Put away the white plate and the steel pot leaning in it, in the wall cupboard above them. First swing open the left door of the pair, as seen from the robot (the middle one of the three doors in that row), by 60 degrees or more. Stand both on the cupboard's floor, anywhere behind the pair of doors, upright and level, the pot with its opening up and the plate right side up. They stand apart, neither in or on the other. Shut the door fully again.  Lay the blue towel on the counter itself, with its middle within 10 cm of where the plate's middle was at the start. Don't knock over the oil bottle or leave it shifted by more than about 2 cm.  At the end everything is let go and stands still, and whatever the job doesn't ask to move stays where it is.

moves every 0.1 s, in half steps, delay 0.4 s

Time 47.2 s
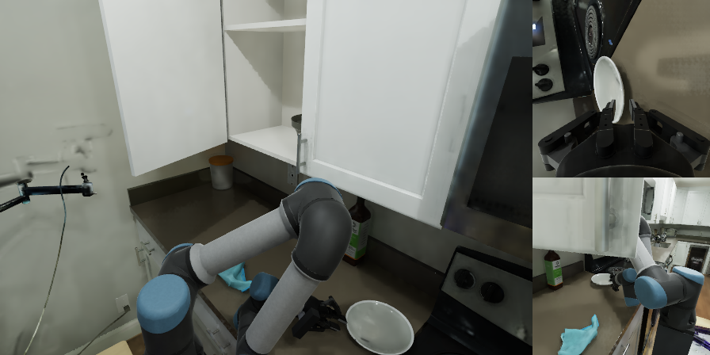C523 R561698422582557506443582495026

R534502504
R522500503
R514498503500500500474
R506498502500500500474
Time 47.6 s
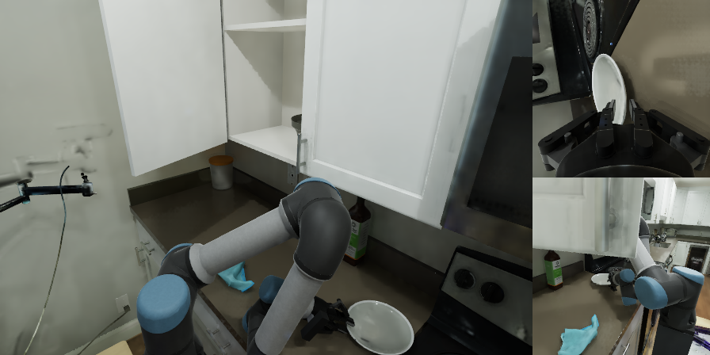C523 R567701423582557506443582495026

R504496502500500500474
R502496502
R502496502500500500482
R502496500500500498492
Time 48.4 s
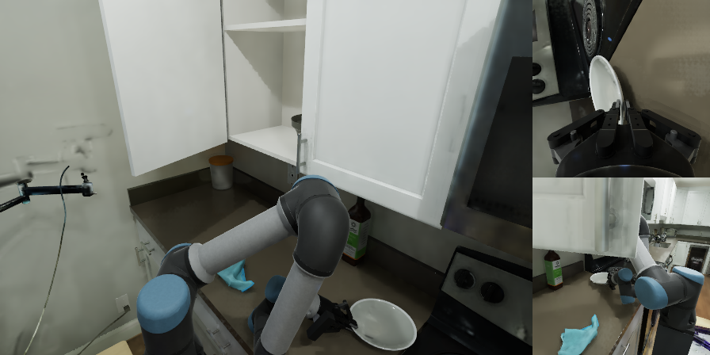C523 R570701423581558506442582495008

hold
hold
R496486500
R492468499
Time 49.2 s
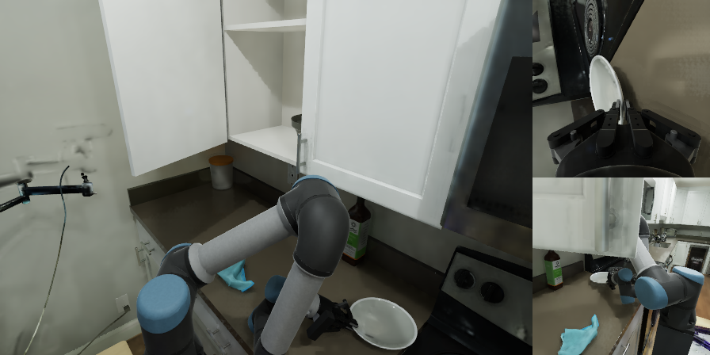C523 R570700424582557506443582495008

R450448495
R454456495
R468468496
R480478497
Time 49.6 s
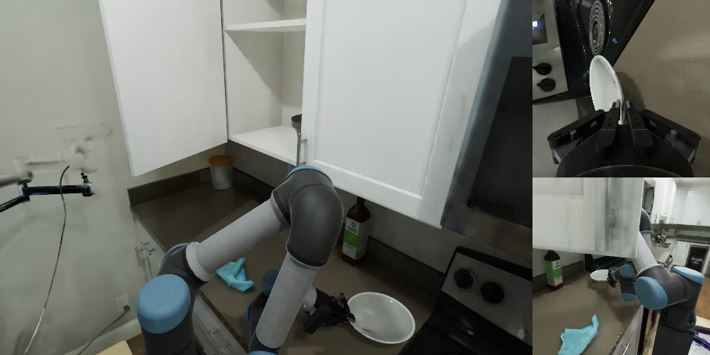C523 R566693423582557506443582496008

R488486497
R494492498
R498494498
R500496498
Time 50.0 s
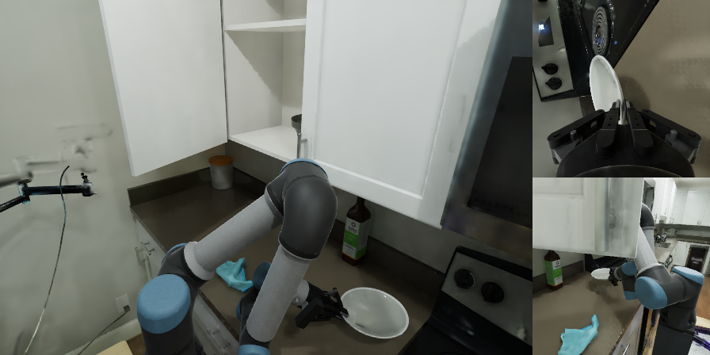C523 R561688423582557506443582496008

hold
hold
hold
hold
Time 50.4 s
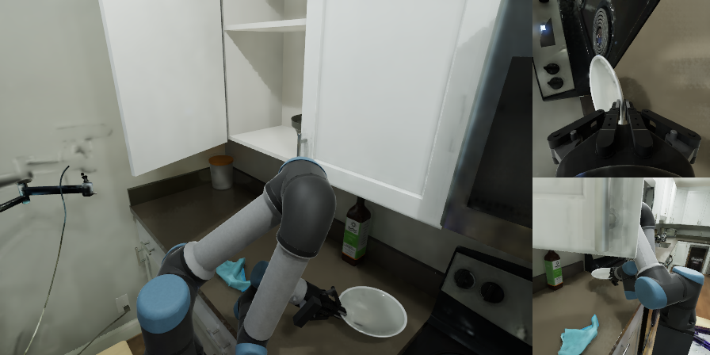C523 R560687423582557506443582496008

hold
R481494517
R460486531502496500492
R426476561502494500492
R396468583502490500492
R375462602502488500492
R362458613502486500492
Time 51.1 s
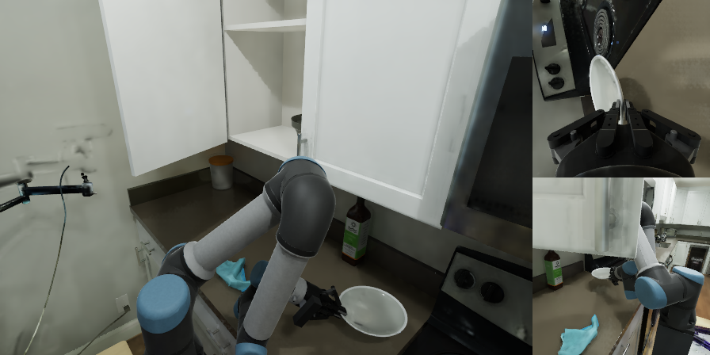C523 R559687424582557506443582495008

R354456618504486500492
R349454622504486500492
R347454622504486500492
R347454622504486502492
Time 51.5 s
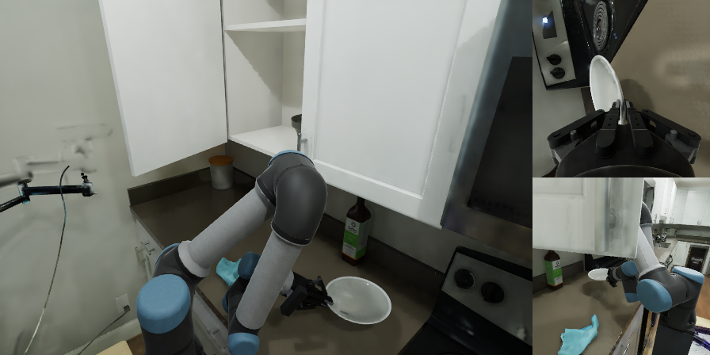C523 R547683434581557510443582494008

R346454622504486502492
R346454620504486502492
R344448618502484500492
R342442614502480500492
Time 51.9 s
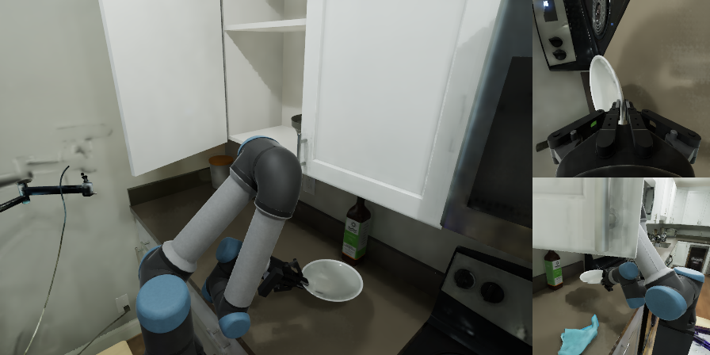C523 R529677449581557516443582491008

R341426606502476500492
R339414599502470500492
R340396583502464500492
R343384572502460500492
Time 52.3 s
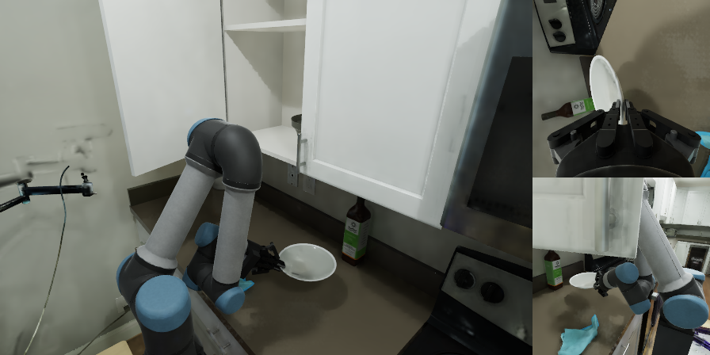C523 R511672463579558521443582489008

R350370554502456500492
R357362541502452500492
R364350531502454500492
R368340525500454500492
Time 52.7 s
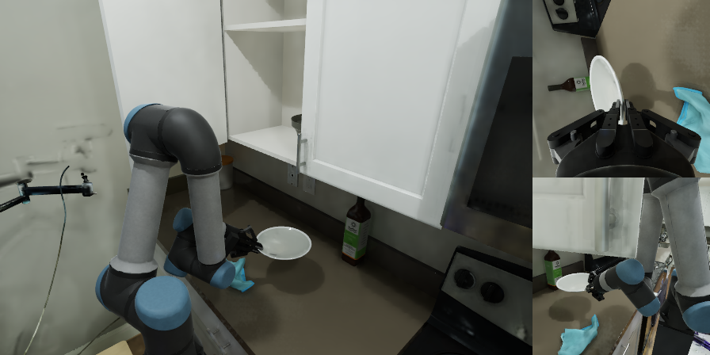C523 R492661475575558532445582482008

R376328522500460500492
R382318520500464500492
R391310517500472500492
R399302517500480500492
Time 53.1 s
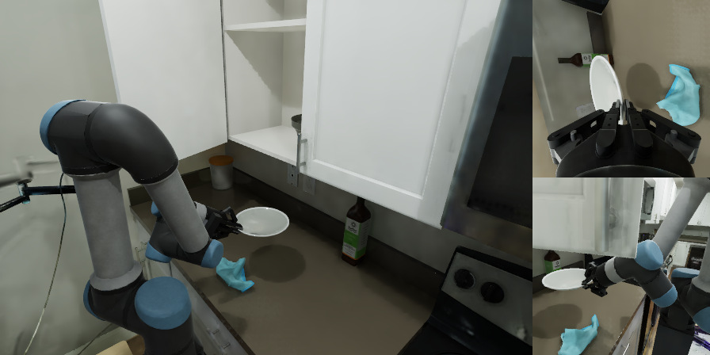C523 R475644480568557546449582472008

R409298516500488500492
R415294514500492500492
R421292517
R425290517
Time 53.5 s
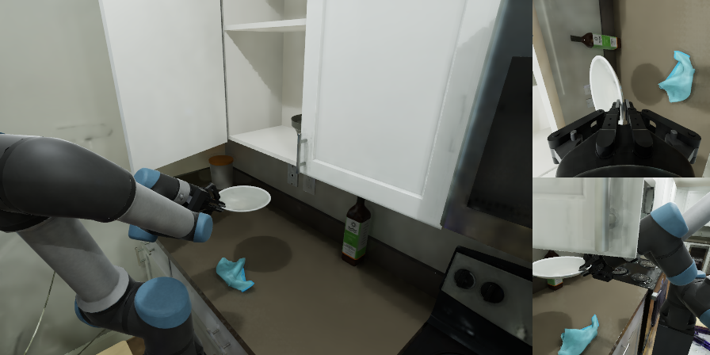C523 R462623483560558555454582465008

R447298539
R466304558
R508344591502496500492
R544380617
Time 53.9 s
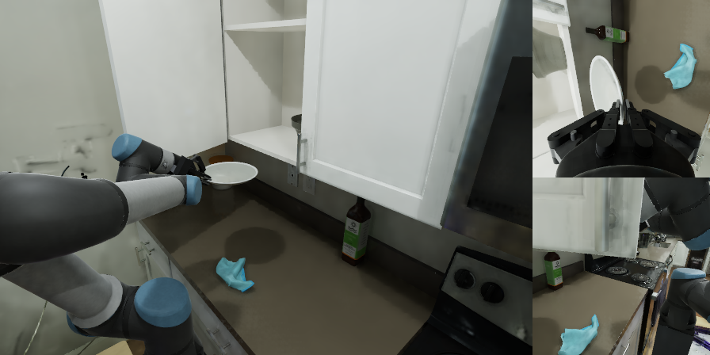C523 R452598486559558557455581464008

R577426637500494500492
R600460649500494500492
R614482654500492498492
R622494656500492498492
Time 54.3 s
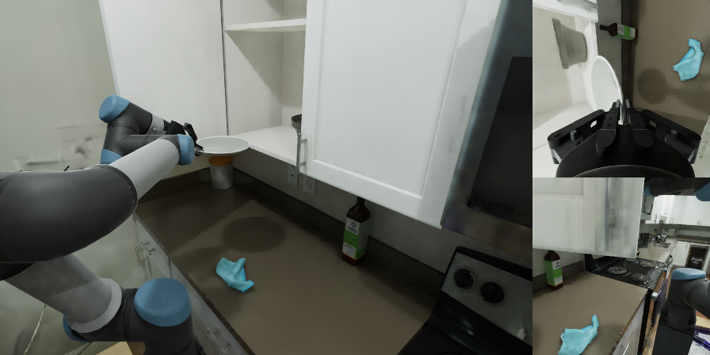C523 R449577493558558558455582464008

R626500657500492498492
R628502657500492500492
R630508655500494500492
R630512653500494500492
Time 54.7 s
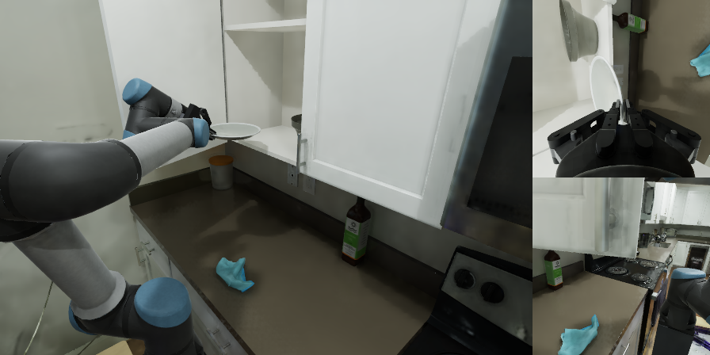C523 R461572511556558559456582462008

R632522649
R633530645
R623538633
R616542620
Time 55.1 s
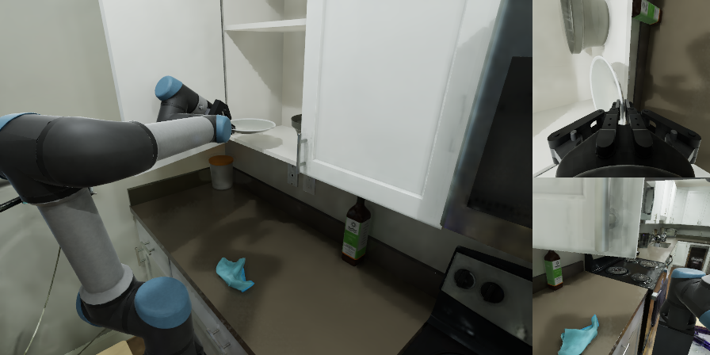C523 R476572530554558561457582461008

R596548597
R577552577
R553554552
R532554532
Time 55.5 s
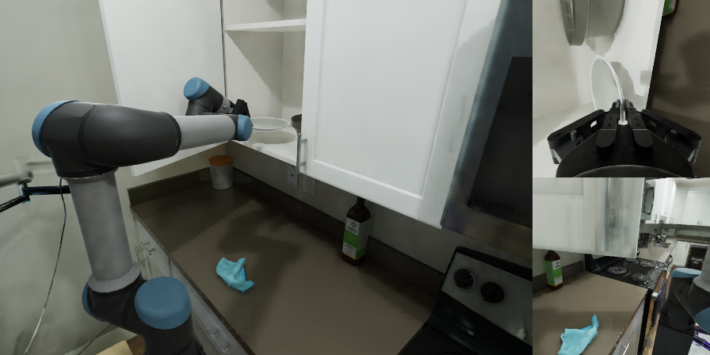C523 R491576546554558561458582460008

R517540519
R509528511
R504518506
R502512504
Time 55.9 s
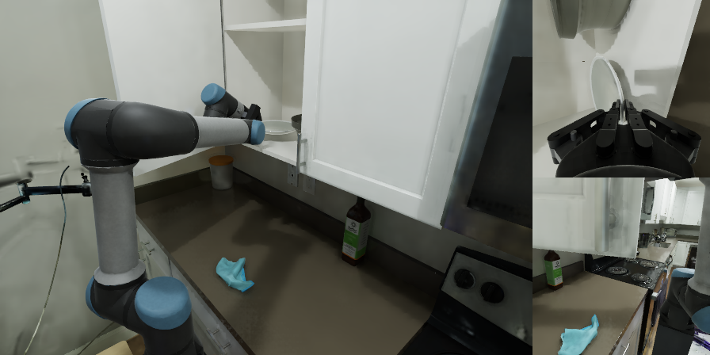C523 R499582554554558562458582460008

R502510502
R502508502
R502506502
hold
